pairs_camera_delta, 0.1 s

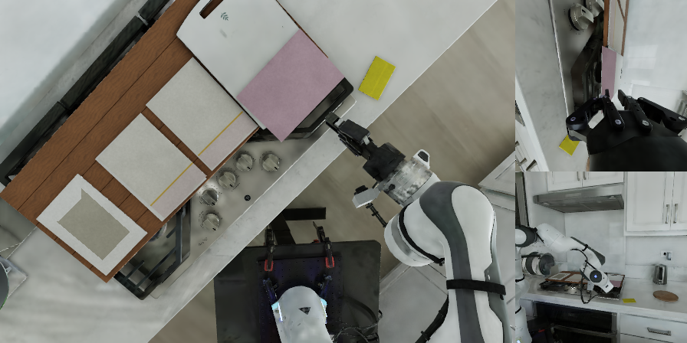R 163 -111 639, -68 -66 31, -28 -16 -95, 24. Camera 759, 4 16 -99

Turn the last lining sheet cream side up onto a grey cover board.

position x=-9 y=-9 z=+19 rotation rx=-0.4 ry=+1.0 rz=+1.1
